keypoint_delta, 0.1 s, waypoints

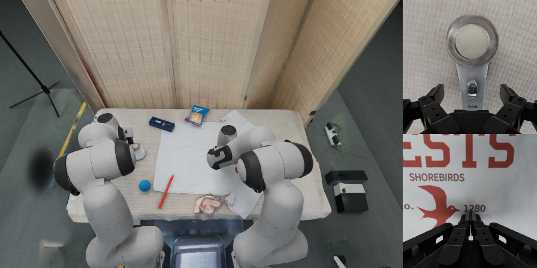R 137 1172 575, 0 100 0, 0 0 -100, 1. L -429 1134 610, 0 100 0, 29 0 -96, 85. Camera 1200, 1 84 55, 100 -1 0

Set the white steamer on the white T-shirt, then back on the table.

R498503500504499497504499506 L500500500487500538512500462
